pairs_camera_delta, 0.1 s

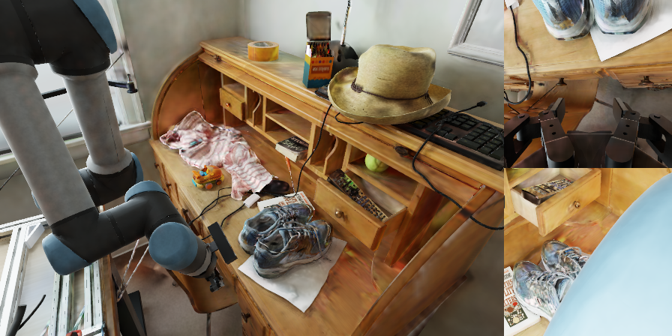R -103 262 749, 13 45 88, 50 74 -45, 58. Camera 856, 0 -81 -58

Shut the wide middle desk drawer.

position x=-2 y=-12 z=-24 rotation rx=-2.8 ry=-1.5 rz=+0.5 grip=+27
